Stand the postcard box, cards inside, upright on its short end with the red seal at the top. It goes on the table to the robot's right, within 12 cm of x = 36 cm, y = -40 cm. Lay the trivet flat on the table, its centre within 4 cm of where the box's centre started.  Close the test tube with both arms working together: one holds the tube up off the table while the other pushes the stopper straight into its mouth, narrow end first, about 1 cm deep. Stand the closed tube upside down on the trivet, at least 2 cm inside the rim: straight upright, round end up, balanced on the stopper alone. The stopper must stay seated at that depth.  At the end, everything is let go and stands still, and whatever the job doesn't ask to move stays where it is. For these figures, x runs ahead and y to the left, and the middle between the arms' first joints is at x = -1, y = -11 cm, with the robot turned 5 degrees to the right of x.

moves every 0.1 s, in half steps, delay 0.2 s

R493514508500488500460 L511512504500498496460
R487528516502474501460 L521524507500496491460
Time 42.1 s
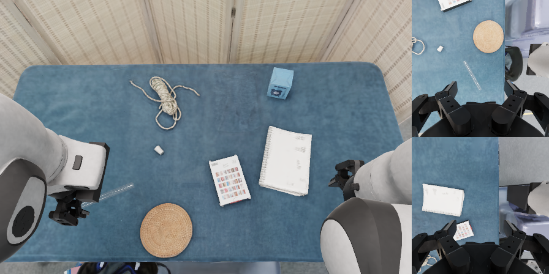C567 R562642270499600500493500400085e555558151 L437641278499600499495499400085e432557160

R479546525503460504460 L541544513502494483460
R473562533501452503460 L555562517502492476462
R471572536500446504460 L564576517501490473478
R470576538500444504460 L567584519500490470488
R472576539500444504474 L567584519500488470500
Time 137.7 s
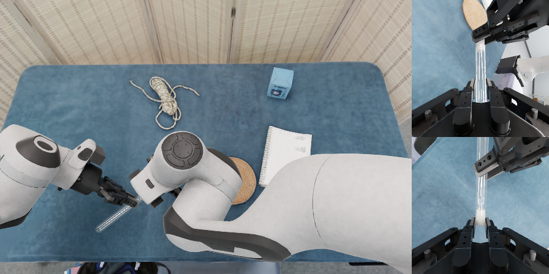C567 R466690296474596508437477574018e561566237 L448689281571564471543427446019e427556227

R495496493501500503534 L505496503
R498496495502500501523 L503498502
R506498501502502501510
R513500505 L496498500
R514500508 L496498500
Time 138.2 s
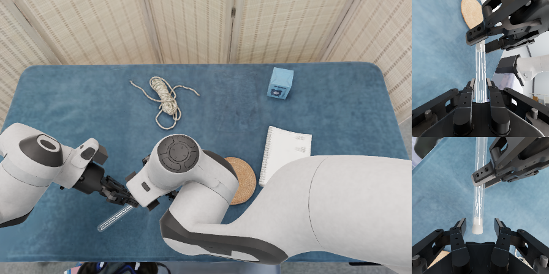C567 R464689294473596508437476574051e560566237 L449689281571564470542427445019e428556227

R514500508 L496498500
R512500507 L496498500
R507498504
R504498500
hold
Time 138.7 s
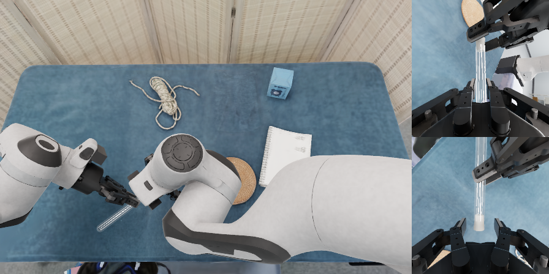C567 R465690295472596508438476575051e561566237 L449688281571563470542427446019e427556227

hold
hold
R519496515
R536494529
R555482544501502498500
R567470553498504499500
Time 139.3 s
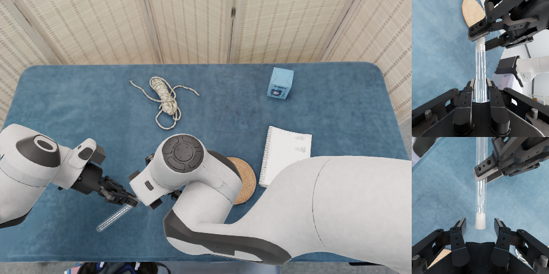C567 R467689296473596509438475575051e562565236 L449688281572563471542427446019e427556227

R558468544498506499500
R556456540497508498500 L511498504491496504490
R552448538497512498500 L522496505483492506490
R552442538495512497500 L531492510479490509490
R559438542497514496500 L538490514476490510490
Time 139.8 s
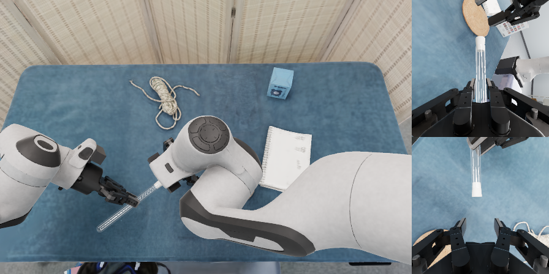C567 R478684305473596512443474578051e568563233 L449688281572563470544426450019e428556227

R563438547497516496500 L543490517473488512490
R564438545497516498500 L542490519471486511490
R571444541497516498500 L544492520470486513490
R574446539497516498500 L542492519468484512490
R576450535497518498500 L542496519468484512490
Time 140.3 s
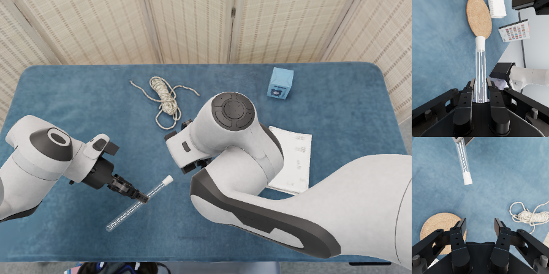C567 R491674313476596515453475585051e572560226 L457685283570562465553422467019e430556228

R581458531496518500500 L542498519468486512490
R584464526497518501500 L541500521468486512490
R586468522497518501500 L541502521468486512490
R590474515497518501500 L542504523468486512490
R593480510497518501500 L542504523468486512490
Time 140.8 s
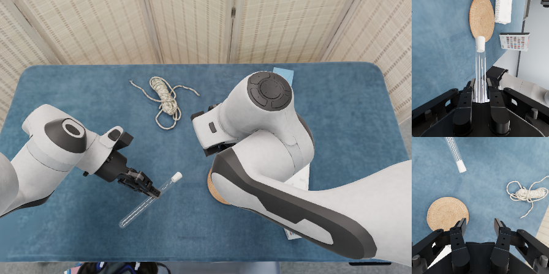C567 R505668319478596517464476590051e576558220 L464682285570561461561422487019e432556228

R592484507497518501500 L543504521468486512490
R590484506497518501500 L545506522466484511490
R589484508499520502500 L545506522466484511490
R588482510499520502500 L545508522466486511490
R587482512499520502500 L545508522468486512490
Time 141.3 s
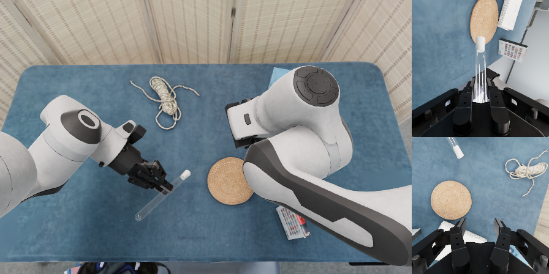C567 R524666322481596520476476594051e580557213 L473680288570558457567426509019e434557231

R589480513499520502500 L545510525468486512490
R586480513499520502500 L546510523468486512490
R588478514501520503500 L554510526463484514490
R588478514501522503500 L561510529459482516490
R562478512501516503500 L548512524468486512490
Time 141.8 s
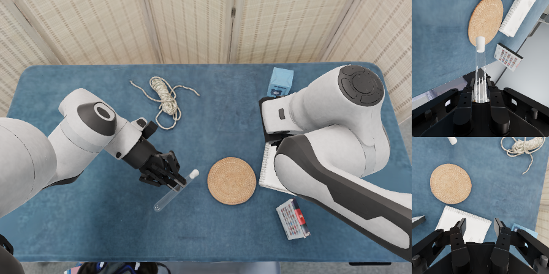C567 R544666323484596522490476597051e584556208 L482679291570553453570437533019e436560236

R534480509501510503500 L553516527465486513490
R508480507 L560516528463482514490
R494480506 L568516531457480515490
R493480505 L576518533455478516490
R494482506 L579520535454478518490
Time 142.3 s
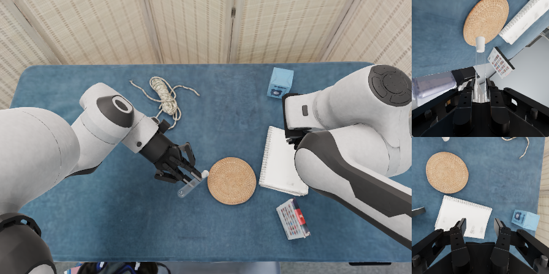C567 R552665324485596523496476597051e585556206 L493678294572548450569454556019e440563241

R499482506 L579522535453478519490
R499482506 L579522535451478519490
R499484506 L576522535452478517490
R498488503 L571530533456480517490
R497492501 L561538529462484515490
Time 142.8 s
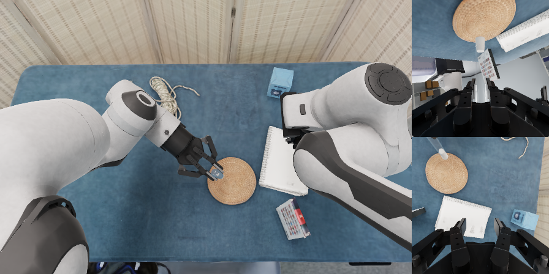C567 R552664325487596524497476597051e586556206 L507679298575542449563479575019e444568247

L544536524472488510490
L528544520483494506490
L513546514489496503490
L507540513495498502490
L503536511
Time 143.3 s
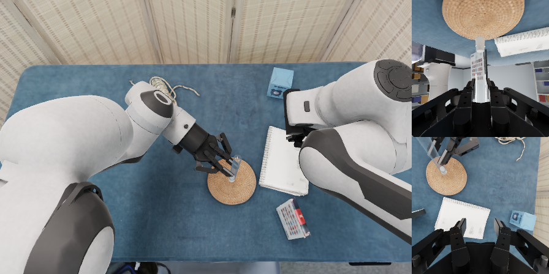C567 R552662325484596524497475597051e589557205 L516683302577537448557498582019e447574253

L503534511
R502504501 L503532511
R502504501 L503532511
R502504501 L503532511
R502504501 L501532510
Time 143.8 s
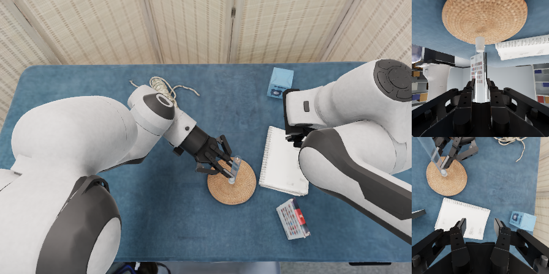C567 R551662325484596524497475597051e589557205 L517687302577536448556501583019e448577255

R502504501 L501530510
R502504501 L501530510
R502504501 L503530511
R502504501 L503530511
R502504501 L503528511
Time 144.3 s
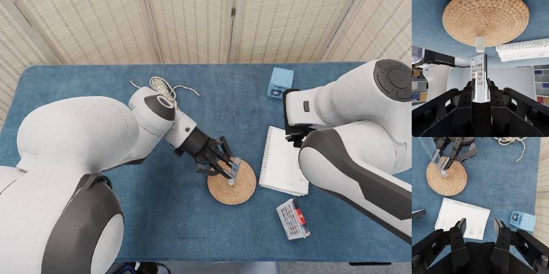C567 R551662325484596524497475597051e589557205 L517689302577535447556502583019e448578256

R503504502 L503526511
R503502502 L501524510
L501522510
L502520508
L503514504
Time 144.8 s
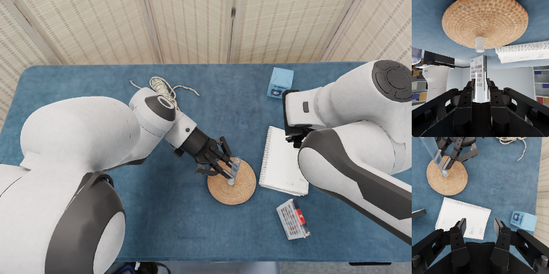C567 R552663325484596523497476597051e589557205 L517690302577536448556502583019e448579257

L503508502
L502506501
R498498503 L500506500
R498498503 L500506500
L500506500
L500506500
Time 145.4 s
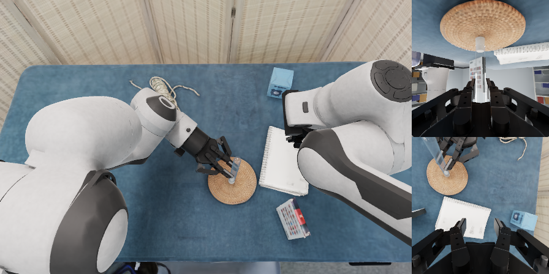C567 R552663325485596524497476597051e588557206 L517691303577536448556500583019e448580258

L500506500
L500506500
L500506500500500500540
L500506500500500500540
L500506500500500500540
L500502500499500502540
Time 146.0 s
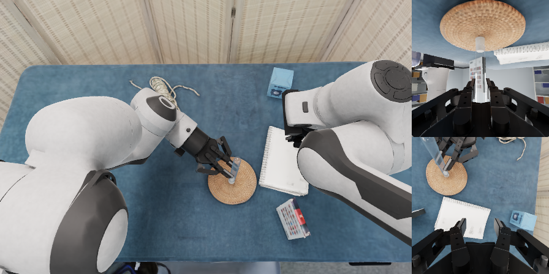C567 R552663325485596524497475597051e588557206 L517692303577536448556500583031e448580258

L500494500500500500540
L500490500500500500528
L500490500500500500516
L499490497
L497490496
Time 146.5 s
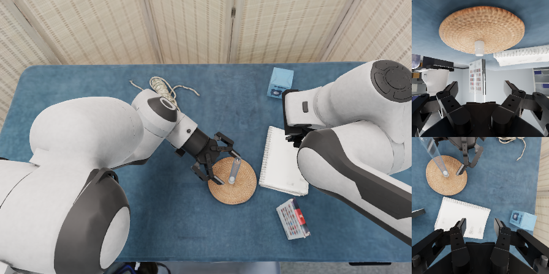C567 R552663325485596524497475597051e588557206 L517693303577536448556500583083e449581259

L497492496
L497492496
L497492496
L498492495
L498494495
L497496494
L497500494
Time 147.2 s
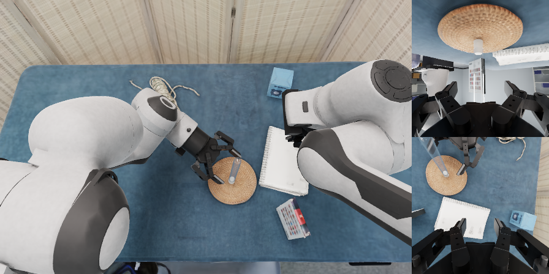C567 R552663325485596524497475597051e588557206 L517692304577536448556499583085e449581258

L496500495
L497500496
hold
L485498510
L473496519
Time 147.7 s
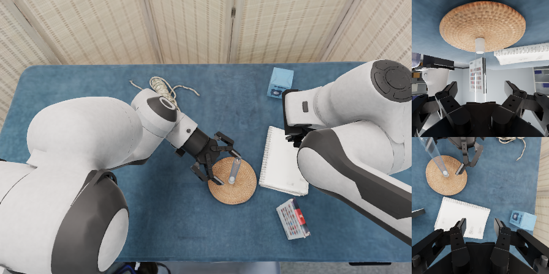C567 R552663325485596524497475597051e588557206 L517692303577536448556500583085e448580258

L462492527
L456488530
L458490530
L465492526
L471494523501506503500
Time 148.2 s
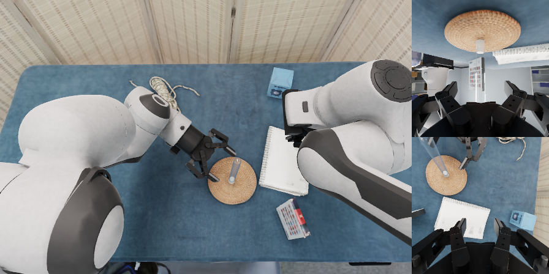C567 R552663325485596524497475597051e588557206 L512690306579535450554500584085e447580258

L476496519501506503500
L478498515501506503500
L478500515501506503500
L476500514501506503500
L476500514501506503500
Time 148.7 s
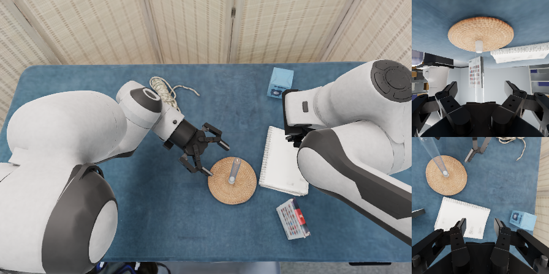C567 R552663325485596524497475597051e588557206 L509688309579535450554500584085e445580258

L482502513500506504500
L486504508500506504500
L490504506501506503500
L493506505501508503500
L491506504501508503500
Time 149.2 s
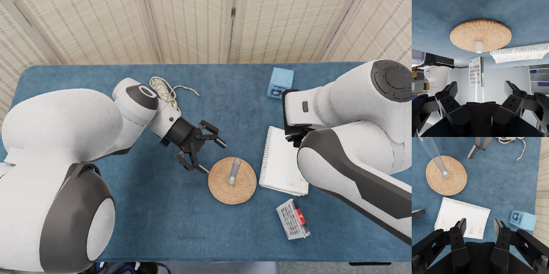C567 R552663325484596524497475597051e588557206 L507687310579536450554500584085e444580258

L493506505501506503500
L494506506
L497506505
L498508503
L499508502
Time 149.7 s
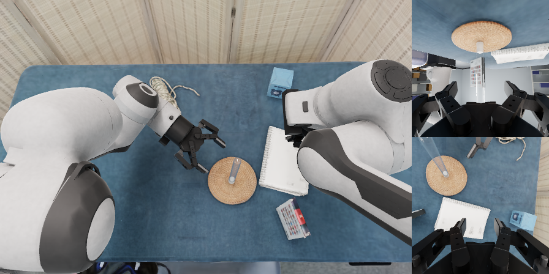C567 R552663325484596524497475597051e588557206 L506687310577537449555500583085e444580259

L501508503
L502506501
hold
hold
hold
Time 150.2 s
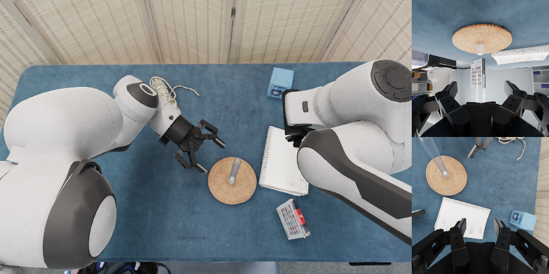C567 R552663325484596524497475597051e588557206 L506689311577537448556501583085e444581259

hold
hold
hold
hold
hold
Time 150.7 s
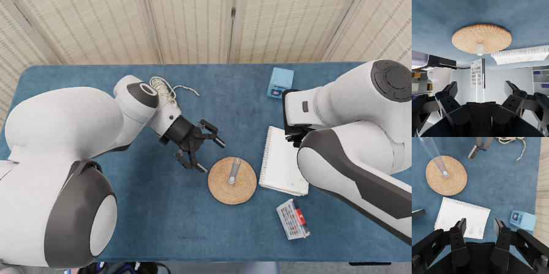C567 R552663325484596524497475597051e588557206 L506688311577537448556500583085e444581260

hold
hold
hold
hold
hold
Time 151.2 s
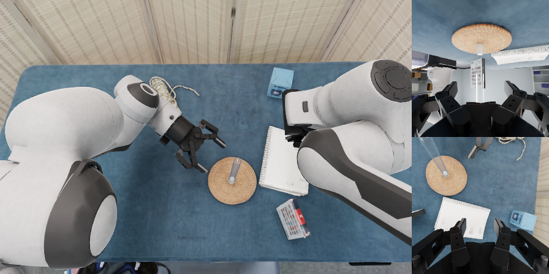C567 R552663325484596524497475597051e588557206 L506688311577537448556500583085e444581260

hold
hold
hold
hold
hold
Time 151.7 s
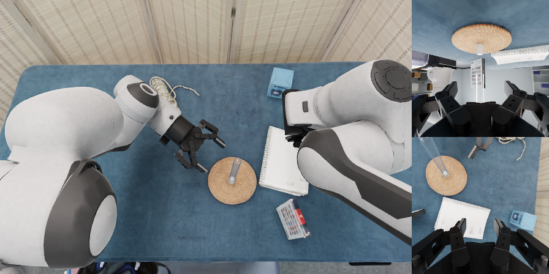C567 R552663325484596524497475597051e588557206 L506688311577537448556500583085e444581260

done
